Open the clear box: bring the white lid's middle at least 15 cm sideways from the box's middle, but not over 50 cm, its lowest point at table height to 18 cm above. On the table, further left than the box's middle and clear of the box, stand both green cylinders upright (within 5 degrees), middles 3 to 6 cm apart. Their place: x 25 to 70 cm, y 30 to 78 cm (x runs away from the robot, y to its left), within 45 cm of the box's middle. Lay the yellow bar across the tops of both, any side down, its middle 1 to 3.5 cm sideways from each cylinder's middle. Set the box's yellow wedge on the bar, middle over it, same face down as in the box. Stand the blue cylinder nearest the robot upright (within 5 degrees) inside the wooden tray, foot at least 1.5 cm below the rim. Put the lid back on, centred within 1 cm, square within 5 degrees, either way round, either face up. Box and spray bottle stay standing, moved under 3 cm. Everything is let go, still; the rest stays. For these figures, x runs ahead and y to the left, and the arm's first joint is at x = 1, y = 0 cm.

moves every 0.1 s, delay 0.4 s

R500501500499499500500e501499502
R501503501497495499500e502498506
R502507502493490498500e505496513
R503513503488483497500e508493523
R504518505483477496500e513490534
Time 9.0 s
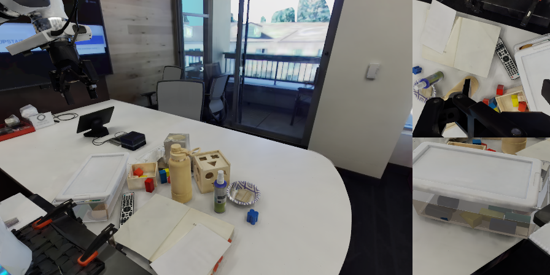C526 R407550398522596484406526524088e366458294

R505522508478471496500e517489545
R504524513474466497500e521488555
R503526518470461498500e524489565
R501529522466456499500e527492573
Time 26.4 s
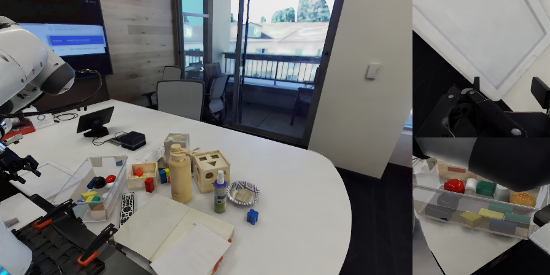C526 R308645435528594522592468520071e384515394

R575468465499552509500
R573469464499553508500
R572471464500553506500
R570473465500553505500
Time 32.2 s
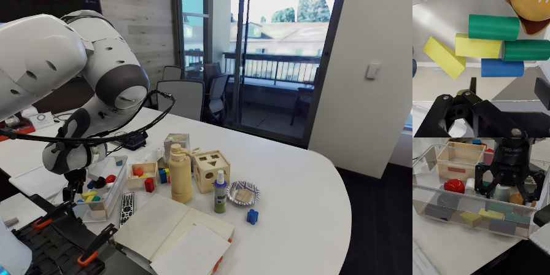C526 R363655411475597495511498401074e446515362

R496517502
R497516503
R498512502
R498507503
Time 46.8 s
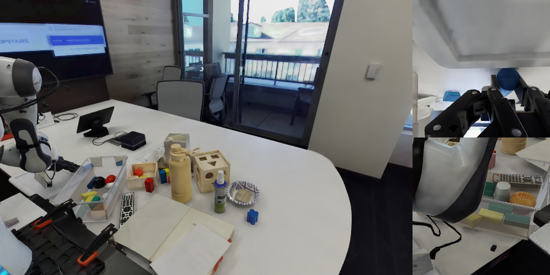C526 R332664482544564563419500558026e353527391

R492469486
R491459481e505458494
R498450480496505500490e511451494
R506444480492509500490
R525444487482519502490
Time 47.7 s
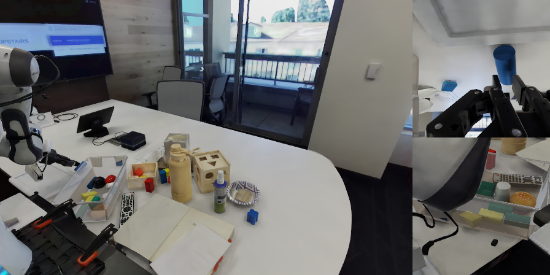C526 R327653480544569558421500561018e356518391

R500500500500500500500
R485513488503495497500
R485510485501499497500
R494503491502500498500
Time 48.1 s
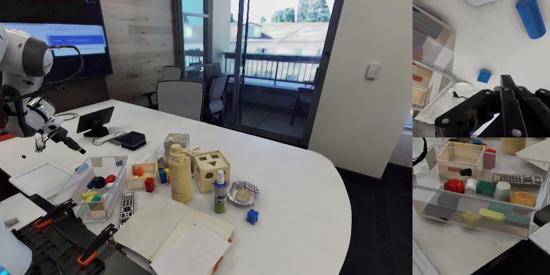C526 R341637483549584524441512580000e366510392

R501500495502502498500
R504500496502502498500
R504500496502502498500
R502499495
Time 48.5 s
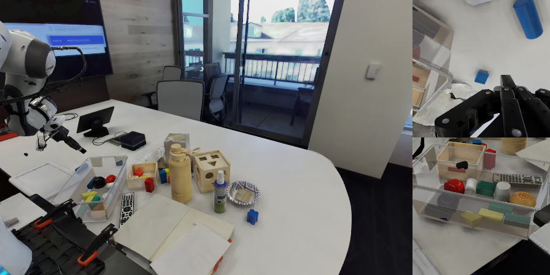C526 R339639483548584525438512578000e367511392

R501499495
R500498496
R501497497
R502496498
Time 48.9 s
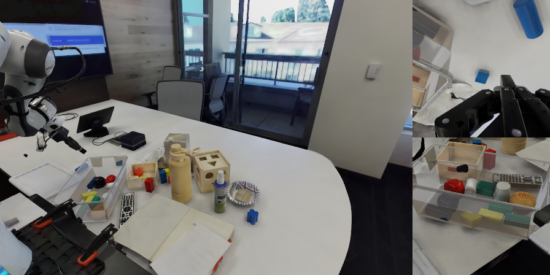C526 R339639483549584525439512578000e367511392

R502496499
R502496499
R501498499
hold
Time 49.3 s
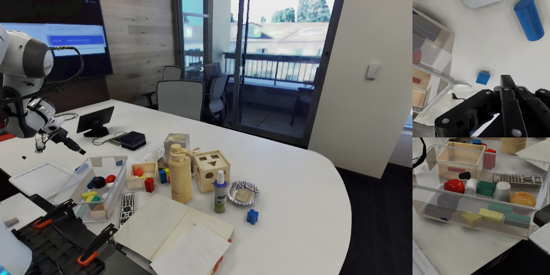C526 R339639482549583526440511579000e366511392

hold
hold
hold
hold
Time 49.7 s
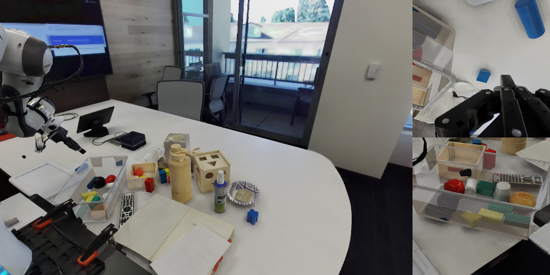C526 R339638482550583526439511579000e366510392

R501500500500500500540
R501500500500500500540
R501500500500500500540
R500500500500500500540
R500500500500500500540
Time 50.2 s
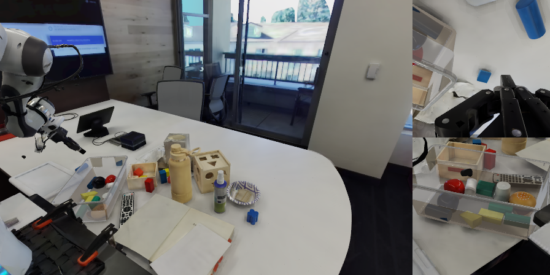C526 R339638482550583526439512579002e366510392

R500500500500500500534
R500500500500500500525
R500500500500500500515
R500500500500500500506
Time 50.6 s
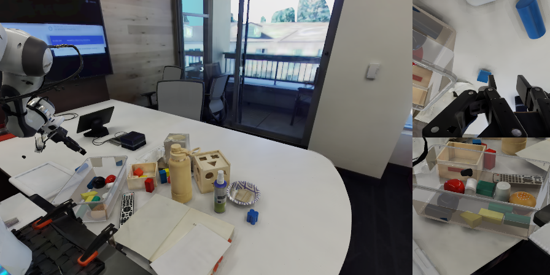C526 R339638482550583526439512579037e366510392

hold
hold
hold
hold
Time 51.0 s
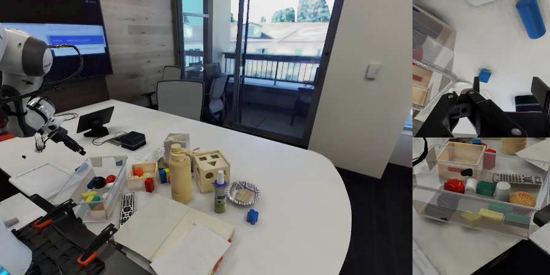C526 R339638482550583526439512579067e366510392

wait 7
R491499494503492496488
R482497489507484492488
R472500482511475491490
R465503477514469492500
R465508476516465496500
R469512476517464499500
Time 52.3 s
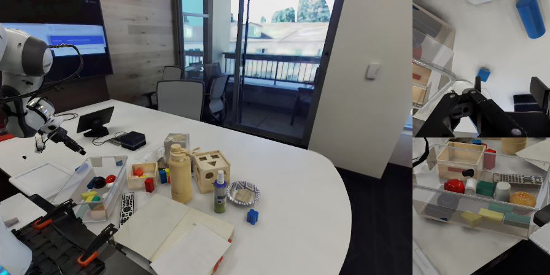C526 R339638482550581529437512577059e365510391

R481519484513470502500
R490525491508477503500
R498529502503486503500
R501532511501492502500e504526511
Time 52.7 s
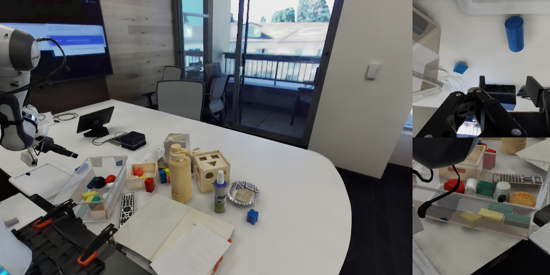C526 R328640477544570556417507555054e360507389

R500527511499496502500e504524510
R497522510499498502500
R495517508
R493512507
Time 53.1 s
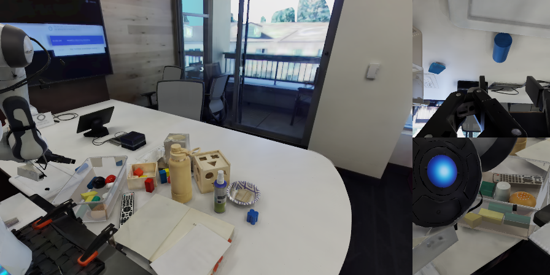C526 R325646474528564572407501536054e357506388

R493510506
R493510506
R495510505
R497509503
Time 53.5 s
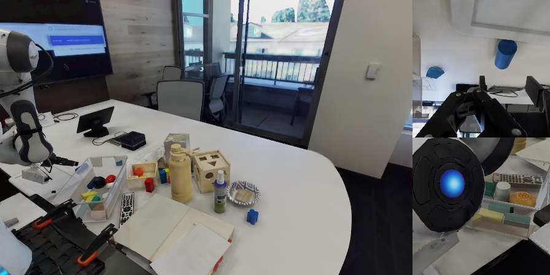C526 R326650475527563573406501534054e358509389

R499506502
R500502501
hold
R501497500
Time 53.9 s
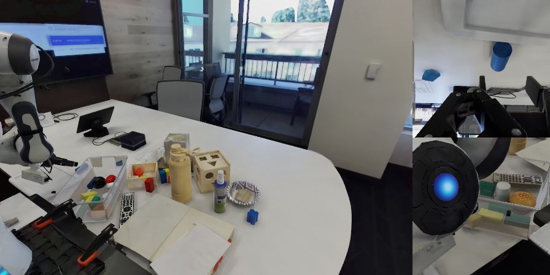C526 R325651476526564572406499534054e358511390

R501497500
R501497499
R501497499
R501497499
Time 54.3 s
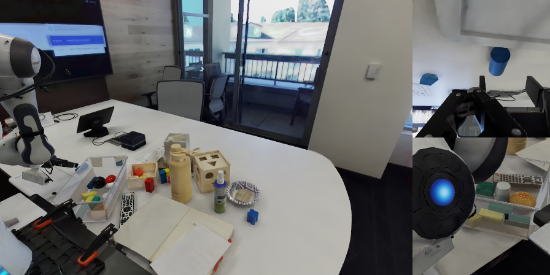C526 R324653476525565572406499534054e358513390

R501497499
R501497499
R501497499
R502505503
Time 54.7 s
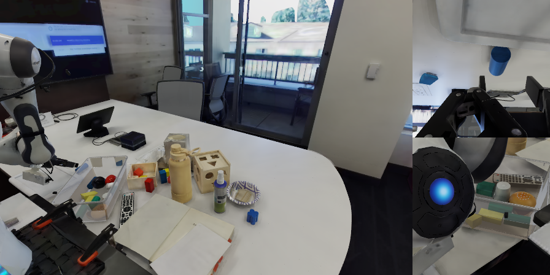C526 R325653477525565572406500533054e358513390

R504514506
R504519509
R503524511
R501527511
R499528511e506531509
R499527511e508531509
R499526511
R500521509
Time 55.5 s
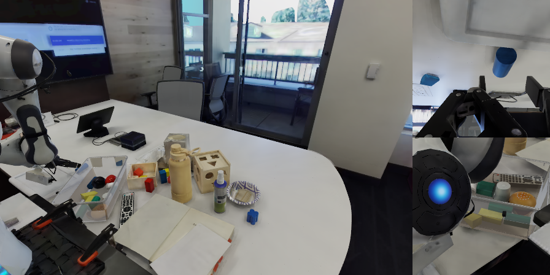C526 R327655478526565572406500533054e358515391

R499515507
R497511505
R497508504
R497507503
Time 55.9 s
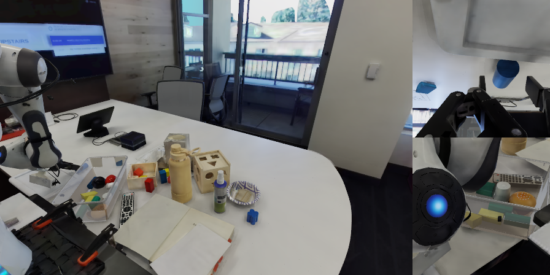C526 R327660480525565572405501533054e359520392

R498508502
R499508502500501500460
R500506502500501500460
R501503502501501499460
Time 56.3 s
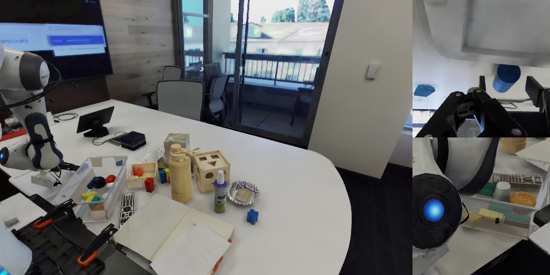C526 R327662481525565572405500533054e359522393

R501500501501501499460
R500498500501500499470
R500498499500500500473
R500498500500500500473
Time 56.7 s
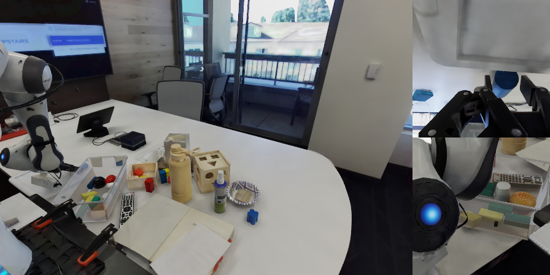C526 R326664481525565572406500533036e360524394

R501498500500500500473
R500489496
R499480492
R498468487
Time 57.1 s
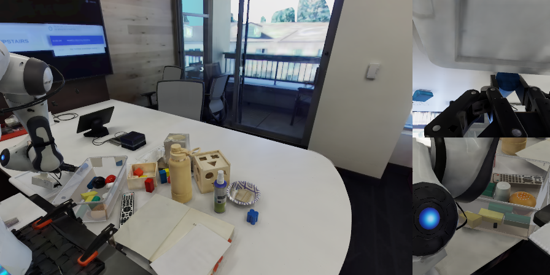C526 R326664482525565572406500533027e360524394

R498458481
R505450479496505499490e514449491
R513445479492510499490e519446490
R528446486483521500490
R541449493476530501490
R548453498471535504490
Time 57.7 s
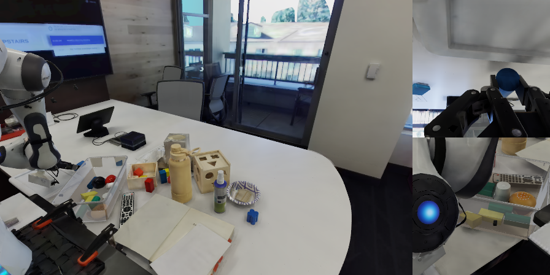C526 R324659481525564572406499533027e361520393

R548457502470536508490
R547463503471536513490
R546469502472536516490
R545473500475535520490
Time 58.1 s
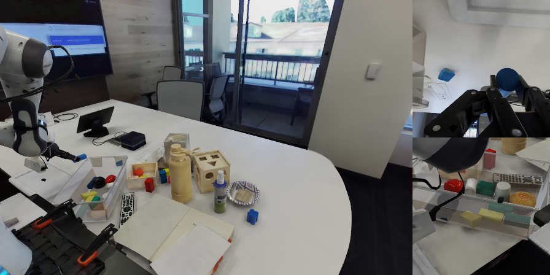C526 R331645480539574554415506553027e367511392

R542476500477535523490
R541480499481536526490
R540483498484536528490
R540485496488537530490
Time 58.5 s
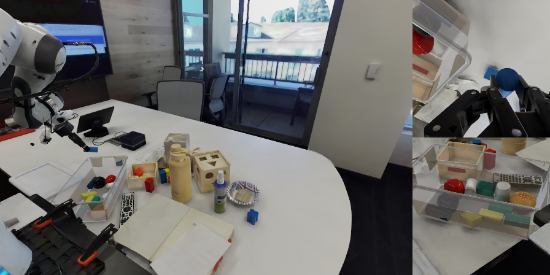C526 R348632481543589514439517577027e379507392

R540485495492537531490
R541486493496537530490
R541487492500538529490
R540491489505539527490
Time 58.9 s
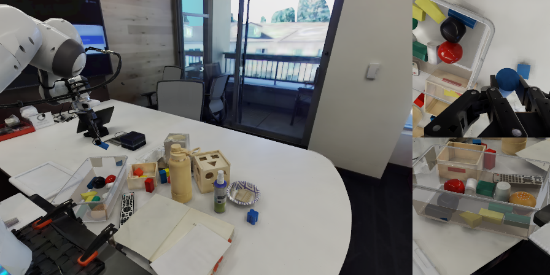C526 R364625481520597485465522591027e394508392

R539494486507540526490
R539497480510542522490
R540498476511544520490
R539501471512545516490
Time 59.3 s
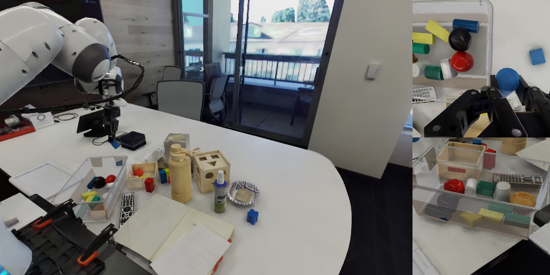C526 R381621480485597479494520598027e414508386

R540503467511545513490
R539507464511546510490
R538510463510547508490
R536515461509548505490e510481469
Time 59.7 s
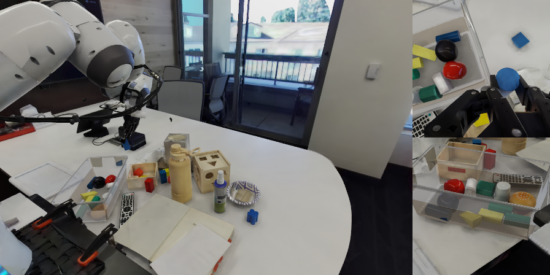C526 R397621479457590502529511595027e434507372

R537520460508549503490e503485483
R536528460505546501490
R534532461504544500490
R527536469502534499490
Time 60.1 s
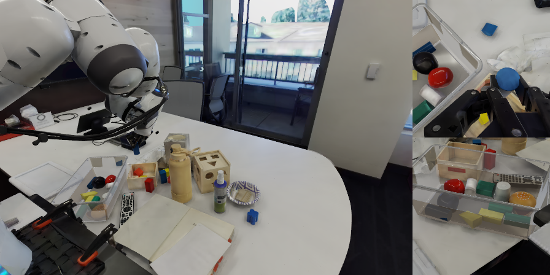C526 R411624473455582535566504575027e447506356

R519539478501526500490
R511540488500517500490
R508541494500512501490
R508530498500509501490e503528510
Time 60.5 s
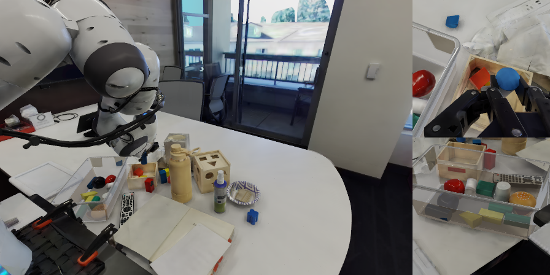C526 R422633463473577558591500542027e449508353

R509519501500507500490
R509510501500506499490
R509505501500505499490
R508502500500505499490
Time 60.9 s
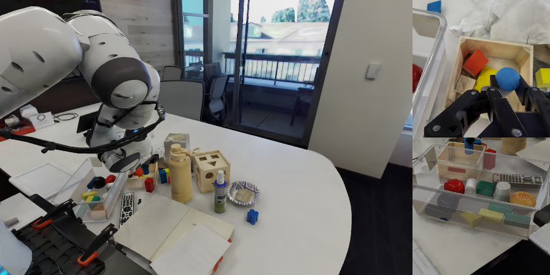C526 R423644459481577561596500529027e450514357

R507502499500504499490
R505502499499503499490
R503503499
R502502498
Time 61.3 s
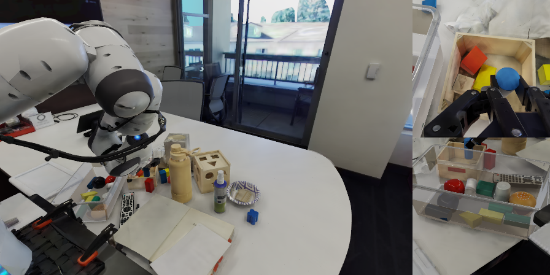C526 R424647459482576562596501527027e450518358

R501501499
hold
hold
hold
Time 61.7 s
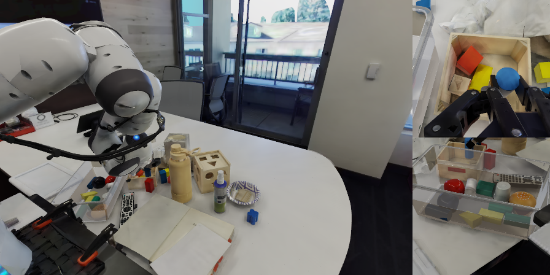C526 R425647459484577562597501524027e450518358

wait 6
R499506499
R498514499
R497518499
R496521501
R496521503
R497521504
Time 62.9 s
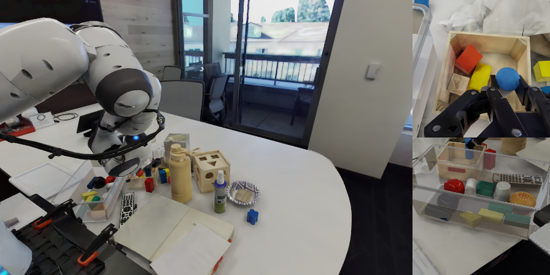C526 R425648459485577562597500524027e450519359

R498516505
R499511505
R499508504
R499506504
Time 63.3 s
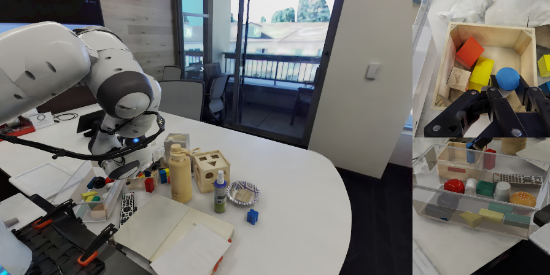C526 R425652458484578560597501524027e449521360

R498505503503500499514
R498505503503500499513
R497505503502499499513
R498504502502499500506
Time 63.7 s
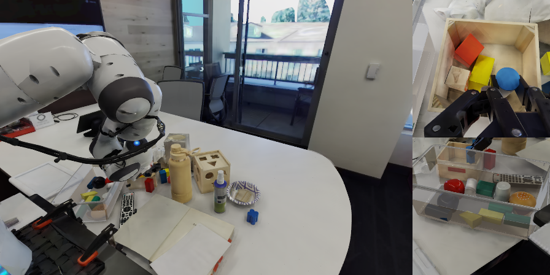C526 R425654458484578560597501523027e449523361

R500493499
R503481494
R503467488500499500500
R502456483499498500500
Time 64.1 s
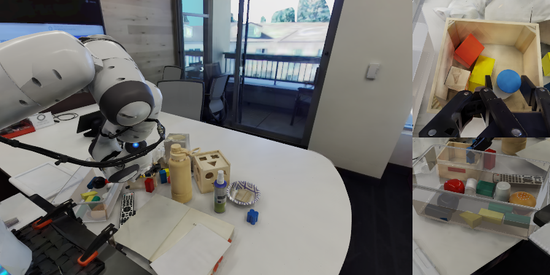C526 R425655459485577562597500523041e450525361

R494455481494486495500
R486460481489474490500
R477467479484461486500
R473471479481453483500
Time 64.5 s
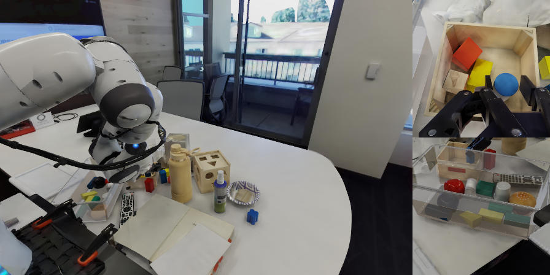C526 R425653459486576563597499523040e450524360

R473474475480448481500
R475477472480446480500e451434512
R479479470482445482500e456446509
R480481470483445484500
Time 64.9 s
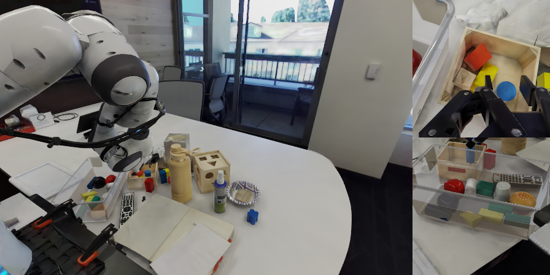C526 R421645459478580555588493547040e447511359

R479481469484444487500
R480483468485444489500
R479483467487443492500
R478483467487443495500
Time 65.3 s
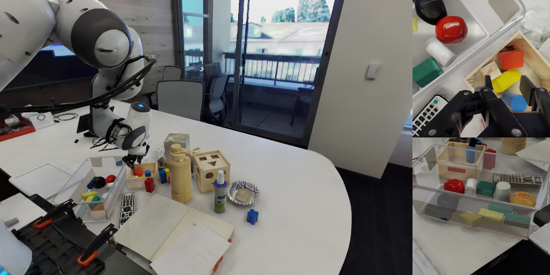C526 R412640455470591527548490587040e437497363

R476482467488442498500
R476482468488442501500
R474482469489442504500
R473484470489442507500
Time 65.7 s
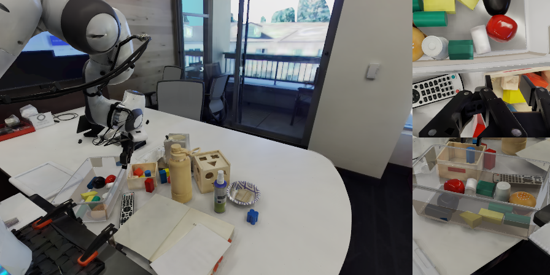C526 R404636448473596499492498600040e430492366

R471485472489443511500
R470487473489444514500
R469488479490445517500
R469489484490446520500
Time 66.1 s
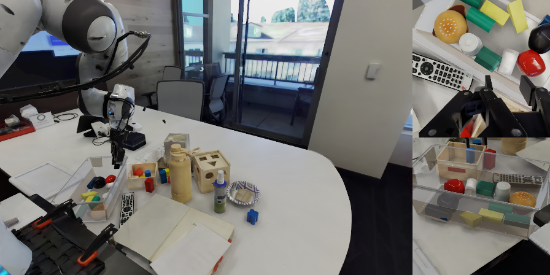C526 R395632440480595477437506578040e427492368

R474506484491457517500
R479523482492467514500
R487541478494480509500
R493552475495489505500
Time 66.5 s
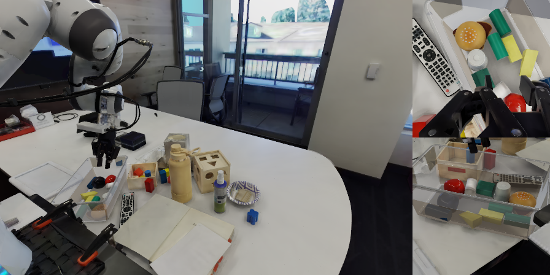C526 R385629434486591460405499530040e425495372

R498551476496495503500
R498547480497498502500
R499528487
R500512494
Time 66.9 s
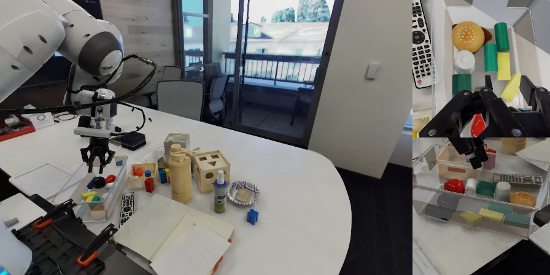C526 R378637430490587452401488499040e425503377

hold
R503493501
R503492501
R503492499
